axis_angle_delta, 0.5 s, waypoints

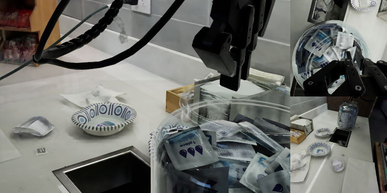R 517 -278 279, 29 28 -92, 87 31 37, 17. Camera 228 -569 406, 48 80 -36, 86 -52 0

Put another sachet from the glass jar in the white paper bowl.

position: 2.3 0.2 -6.6; rotation: 0.93 -0.30 0.21 10.2; gripper: 1.8
